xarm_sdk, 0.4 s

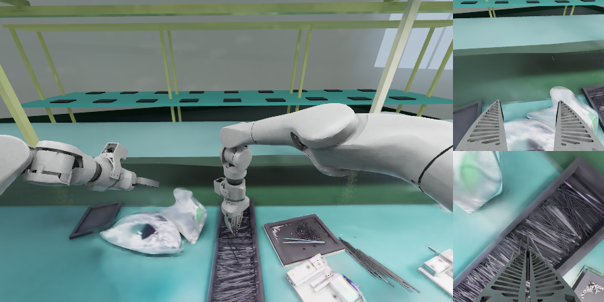R 534 -8 43, 0 0 -100, 65 -76 0, 2. L 605 339 224, 71 -10 -69, -14 -99 0, 109. Base. Camera 37 24 643, 89 -1 -45, -2 -100 -1
right.set_servo_cartesian([534.2, -7.8, 43.2, -179.9, 0.2, 40.9])
right.set_gripper_position(17)
left.set_servo_cartesian([604.7, 338.8, 223.9, 179.8, -46.1, -7.9])
left.set_gripper_position(769)
base.move(0.0, 0.0, 0.0)

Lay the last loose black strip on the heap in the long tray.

right.set_servo_cartesian([534.4, -10.8, 37.8, -180.1, 0.4, 40.8])
right.set_gripper_position(5)
left.set_servo_cartesian([604.7, 338.8, 223.9, 179.9, -46.0, -8.0])
